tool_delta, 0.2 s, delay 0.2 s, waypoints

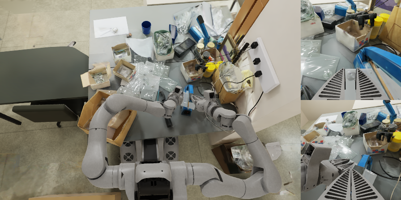R 284 1118 486, -30 70 65, 95 17 25, 0. L 226 1261 587, 34 68 65, 91 -6 -42, 27. Camera 1357, 1 92 38, 100 -1 0

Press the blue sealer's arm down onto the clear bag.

R529508504505503509500 L501500500500500500473
